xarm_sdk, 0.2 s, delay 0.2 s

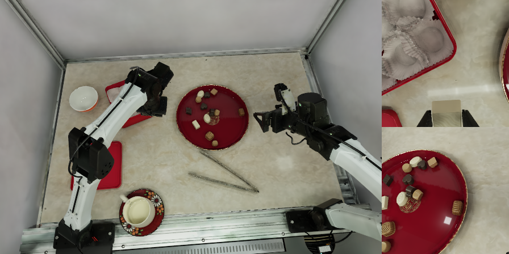R 351 -248 183, 66 40 -63, 36 -91 -20, 90. L 411 153 109, 13 6 -99, -12 -99 -8, 27. Camera -10 37 927, 40 -2 -92, -6 -100 0
right.set_servo_cartesian([350.9, -248.2, 183.4, -162.2, -48.2, 8.2])
right.set_gripper_position(850)
left.set_servo_cartesian([410.5, 153.1, 108.6, -175.5, -6.9, -7.5])
left.set_gripper_position(256)

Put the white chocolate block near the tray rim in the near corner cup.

right.set_servo_cartesian([351.0, -248.2, 183.5, -162.2, -48.3, 8.2])
left.set_servo_cartesian([424.0, 193.1, 141.7, -175.9, -11.7, 4.7])
left.set_gripper_position(220)
